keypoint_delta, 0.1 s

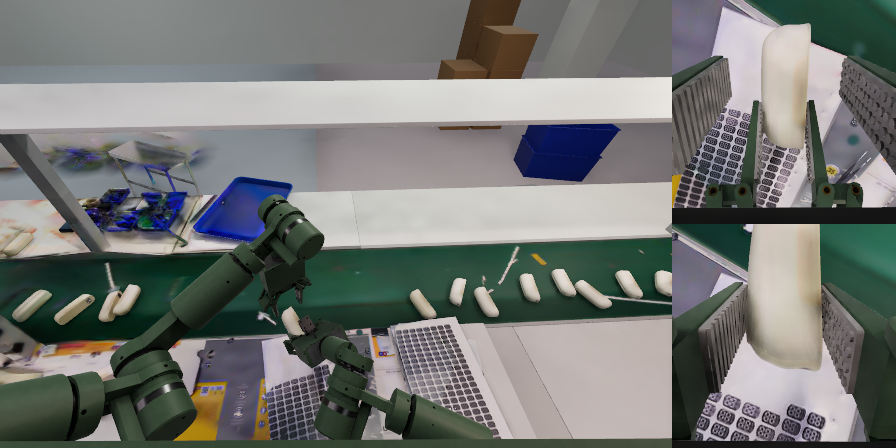R -94 733 377, -38 76 52, 81 0 58, 38. L -122 665 417, -5 100 7, 81 0 58, 61. Base. Camera 874, 0 67 74, 100 -1 0

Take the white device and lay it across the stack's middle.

R500500500512500509489500492 L500506500505500504498500499 B500500500
